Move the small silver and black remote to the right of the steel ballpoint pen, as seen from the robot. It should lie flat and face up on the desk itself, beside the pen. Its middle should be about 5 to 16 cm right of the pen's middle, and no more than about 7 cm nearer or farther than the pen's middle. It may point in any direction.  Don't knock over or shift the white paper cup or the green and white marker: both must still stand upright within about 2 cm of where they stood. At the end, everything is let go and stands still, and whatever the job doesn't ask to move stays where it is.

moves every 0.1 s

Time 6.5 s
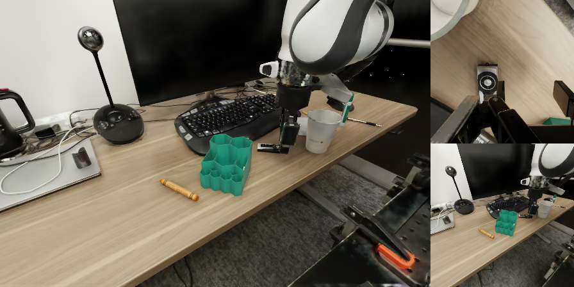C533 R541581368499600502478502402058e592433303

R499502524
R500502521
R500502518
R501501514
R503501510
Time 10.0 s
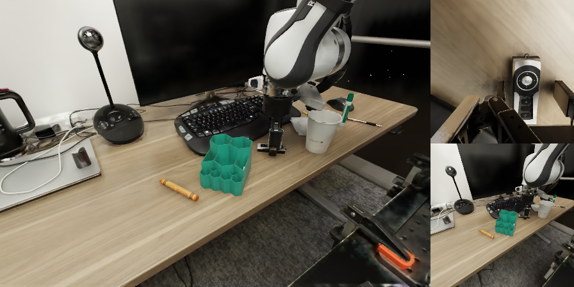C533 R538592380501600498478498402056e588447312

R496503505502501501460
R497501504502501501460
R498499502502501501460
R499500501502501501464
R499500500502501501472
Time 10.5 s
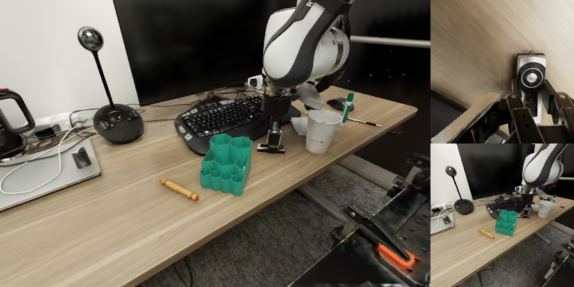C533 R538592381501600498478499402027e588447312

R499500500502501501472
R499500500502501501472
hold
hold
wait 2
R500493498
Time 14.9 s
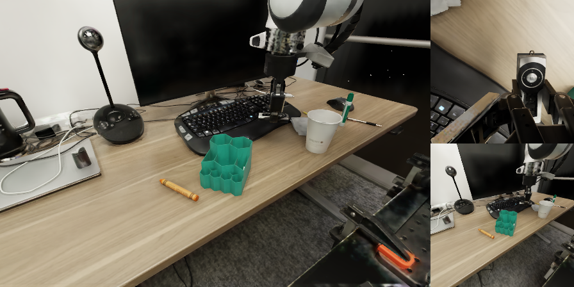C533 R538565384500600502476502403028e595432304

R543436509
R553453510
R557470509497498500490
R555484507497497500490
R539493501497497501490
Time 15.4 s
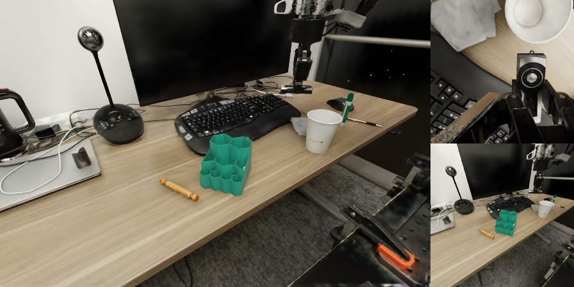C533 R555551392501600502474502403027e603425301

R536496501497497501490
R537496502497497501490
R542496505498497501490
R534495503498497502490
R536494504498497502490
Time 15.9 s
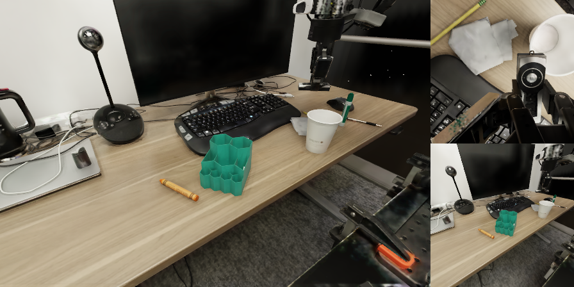C533 R568551397502600502474502403028e607424302

R537494505498497502490
R541494507498497503490
R532495503498497503490
R533495504498497503490
R534495505498497503490
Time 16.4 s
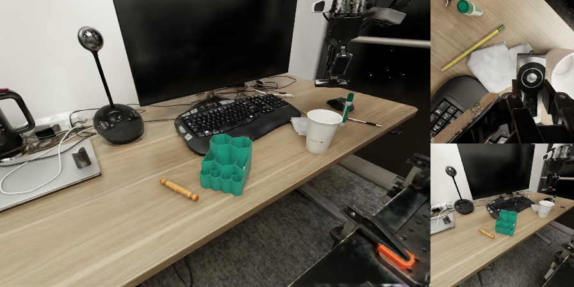C533 R582551403503600502475503403028e611424304

R538495508498497503490
R530495506498497503490
R531495508498497504490
R532495510497497504490
R536496513497498504490
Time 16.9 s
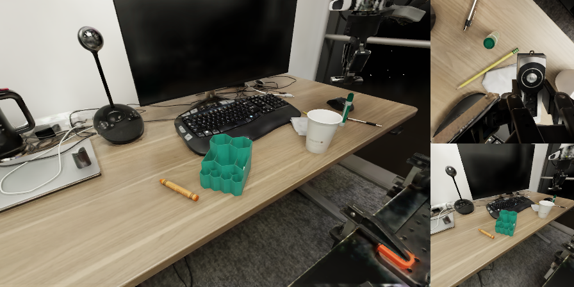C533 R596550407503600502475503403028e616424305

R528497510498498503490
R529500512498498503490
R530503513498497503490
R535504516497497504490
R528504513497497504490
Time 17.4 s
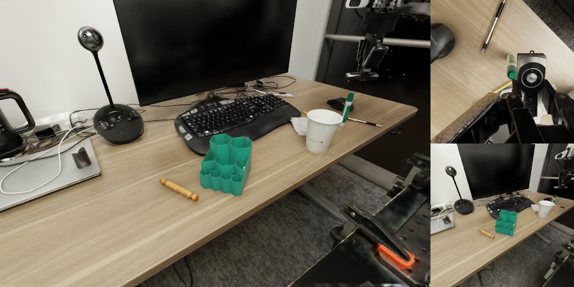C533 R610549412503600502475503403028e620426308

R530507515498497504490
R530510516498497504490
R534513518498497503490
R526512514498498503490
R526516514498498504490
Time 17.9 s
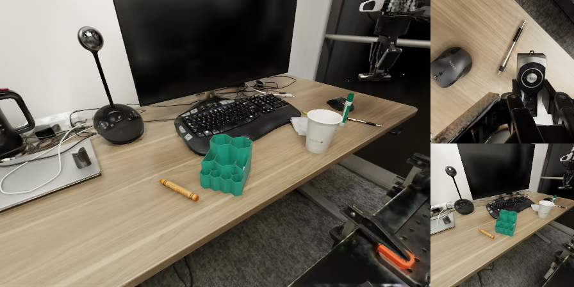C533 R623552418504600502475503403028e624430312

R526520515498497504490
R530524517498497504490
R524520514498497504490
R523524514498498504490
R522528514499498504490
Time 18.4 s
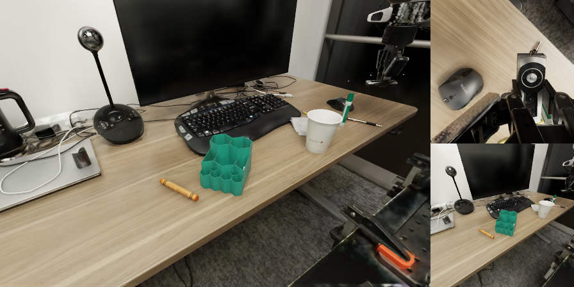C533 R634560422504600501475502403028e627436318

R524533516499498504490
R519527513499498504490
R520530515500498504490
R521532516500497504490
R524536518500497505490
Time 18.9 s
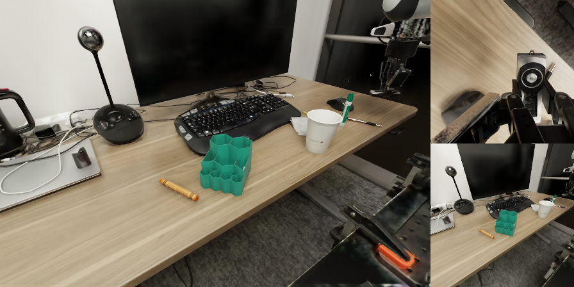C533 R643570425504600499475500403028e630444323

R518530516501498505490
R515533515501498505490
R511534513501498505490
R508533513501498505490
R506529512502498505490
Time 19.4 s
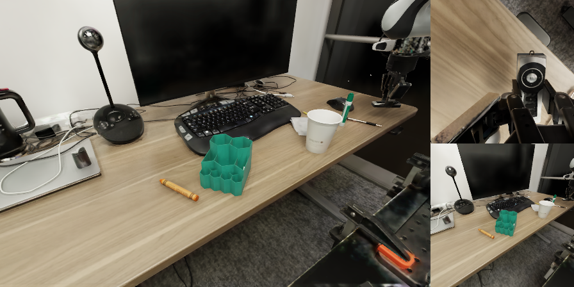C533 R649580428504600498475499403028e633453327

R503526511502498505490
R500522509502498505490
R498519508502498505490
R498516507502498505490
R498514506502498505490
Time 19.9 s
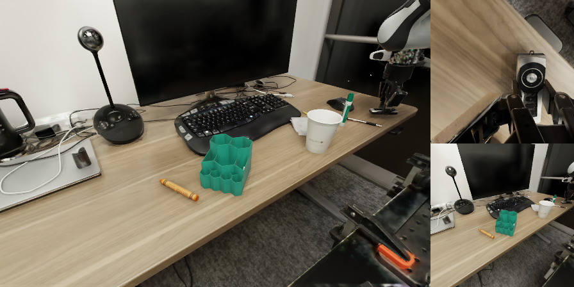C533 R651588429505600499476500403028e634460330

R498512505502499505490
R498512505502499506490
R498512504501499506490
R498512504501499506490
R498509504501498505490
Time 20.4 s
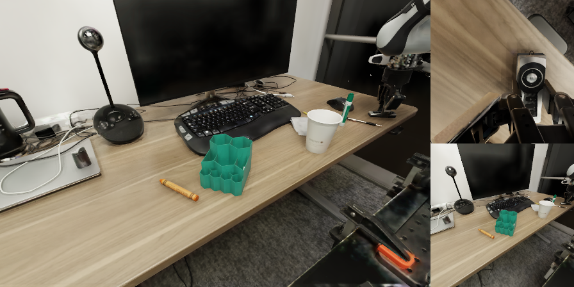C533 R651591430505600499476500403028e634462331

R497507504501498505490
R497505503502498505490
R497504503501499505490
R497504502501499505490
R497504502501499505490
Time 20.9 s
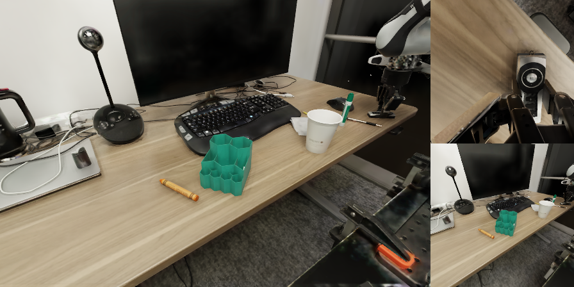C533 R651591430504600499476500403027e635463331

R498504502501499505490
R499503501501499503490
R499503501
R499502501
R499502500
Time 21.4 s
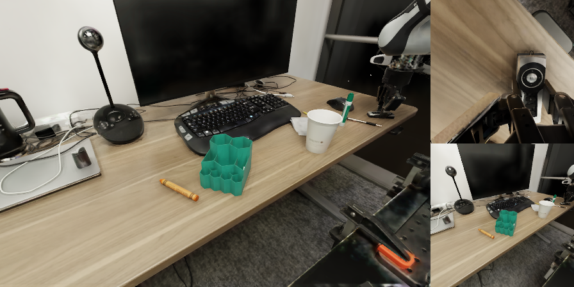C533 R651592431500600500477500403028e636463331

R499502500
R499502500500500500530
R499502500500500500530
R499502500500500500530
R500501499500500500522
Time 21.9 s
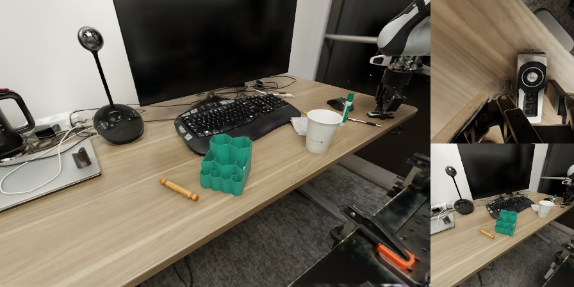C533 R650592431500600500477500403048e636464331

R500500499500500500514
R501499500500500500505
R501498500
R501498500
R501498500
R501498500
R501498500
R501498500
R500498499
R500489499
R500479499
R500462498
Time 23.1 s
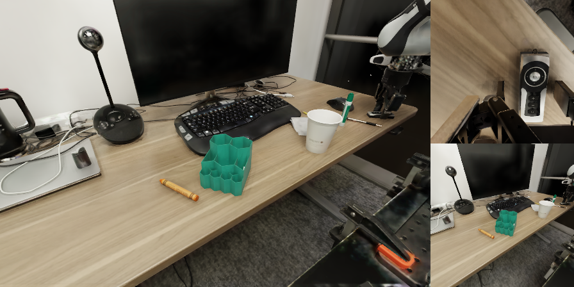C533 R650591432500600501477501403058e636463331

R500448496
R500440492
R500438487497500500500
R500455484496500500500
R500473482496500499500
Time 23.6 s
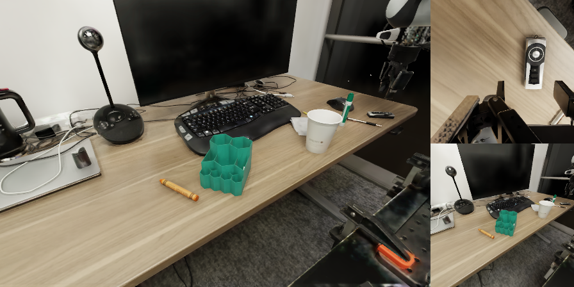C533 R650573435499600503477503403058e636454328

R500489482497500499500
R501498483497500499500
R501500485497500499500
R501498487
R501495490
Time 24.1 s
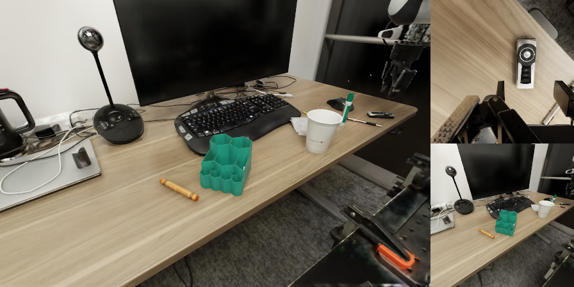C533 R650573432499600501477501403058e636452327

R501494493
R501495496
R501497498
hold
hold
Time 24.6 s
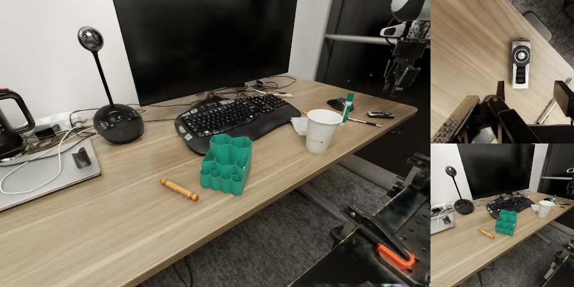C533 R651571430499600500477500403058e636449325

R500502501
R499502501
R499502502
R499501502
R500501502
R500501502
R501501502
R500502502
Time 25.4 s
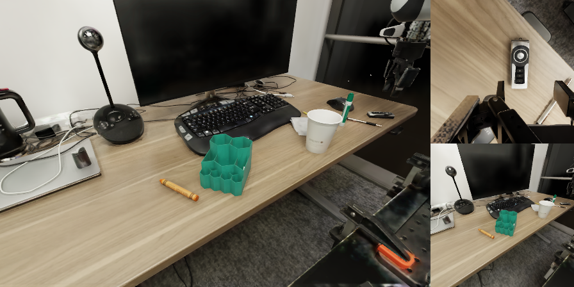C533 R650571430500600500477500403058e636449326

R500501502
R500501502
R500501502
R500501502
R500501502
R500501502
R500501502
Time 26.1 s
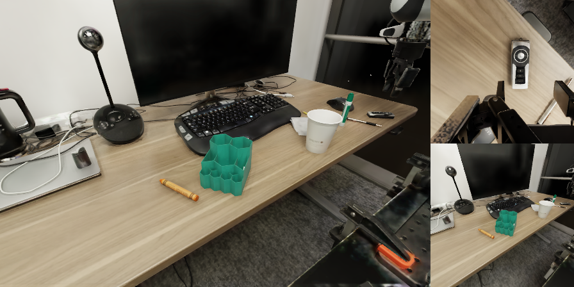C533 R650571430500600500477500403058e636449326

hold
hold
hold
hold
hold
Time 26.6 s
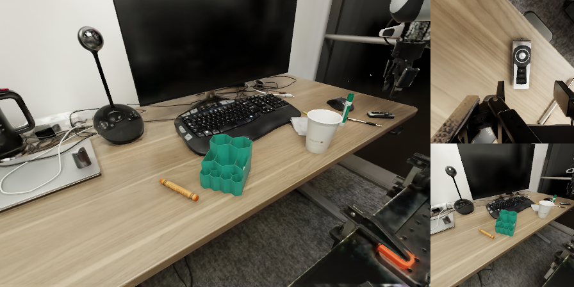C533 R650571431500600500477500403058e636450326

hold
hold
hold
hold
hold
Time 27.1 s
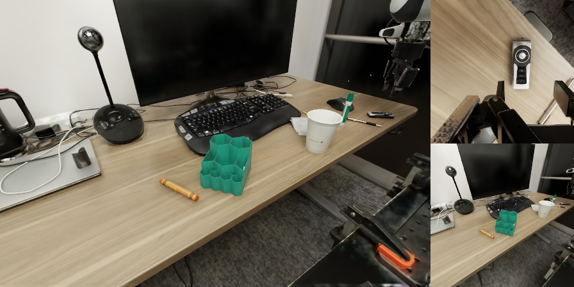C533 R650571431500600500477500403058e636450326

done
